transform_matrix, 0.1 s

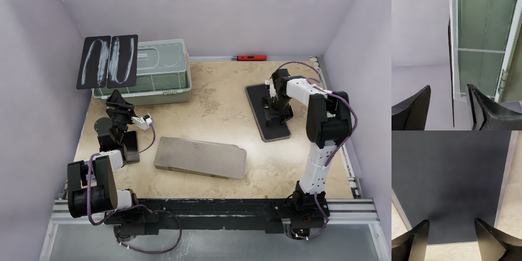R 362 -274 28, 12 2 -99, 9 -100 -1, 59. L 385 343 214, 98 -20 -1, -1 1 -100, 47. Camera -177 51 966, 48 1 -88, -3 -100 -3
right matrix: 0.989 0.094 0.117 0.362 0.092 -0.996 0.019 -0.274 0.118 -0.008 -0.993 0.028; gripper: 0.059
left matrix: -0.205 -0.008 0.979 0.385 -0.979 0.006 -0.205 0.343 -0.004 -1.000 -0.009 0.214; gripper: 0.047

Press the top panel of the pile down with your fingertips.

right matrix: 0.978 0.053 0.203 0.351 0.001 -0.969 0.247 -0.252 0.210 -0.241 -0.948 0.088; gripper: 0.060
left matrix: -0.205 -0.008 0.979 0.385 -0.979 0.004 -0.205 0.343 -0.002 -1.000 -0.009 0.214; gripper: 0.048
